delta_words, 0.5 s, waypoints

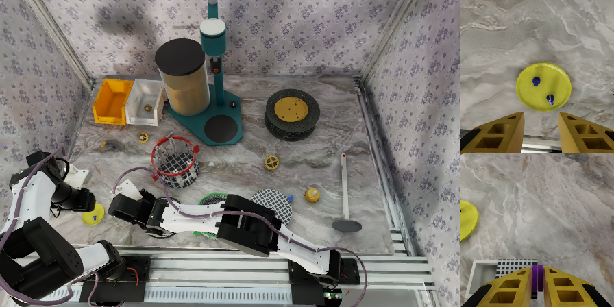R -322 828 288, -54 65 53, 70 0 71, 8. L -466 806 258, -5 100 4, 100 5 2, 27. Camera 877, -1 88 48, 100 2 0

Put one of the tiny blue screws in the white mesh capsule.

R left 4 down 4 near 8 ccw 1 close 8 L right 10 down 2 near 12 tipnear 3 tipright 3 close 1
